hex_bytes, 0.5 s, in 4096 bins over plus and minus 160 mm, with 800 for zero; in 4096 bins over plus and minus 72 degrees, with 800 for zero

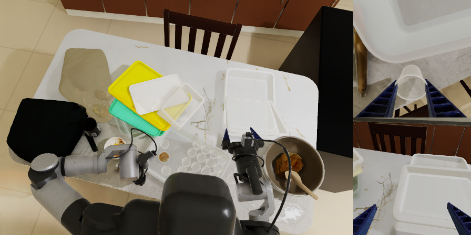R 286 1046 376, -4 28 96, 100 -3 5, 103. L -164 1183 196, 0 100 1, 70 1 -72, 41. Camera 1218, 2 92 38, 100 -2 0

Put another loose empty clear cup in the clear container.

8008008008008008000008827B15708008037FFA0D
